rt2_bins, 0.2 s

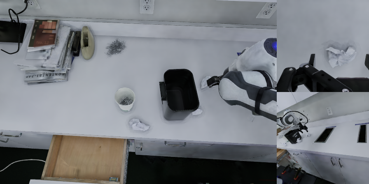R 623 35 95, 21 0 -98, -15 99 -3, 88. Camera 227 397 792, 45 0 -89, 1 -100 0

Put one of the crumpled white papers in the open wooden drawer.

0 133 132 126 129 129 129 1
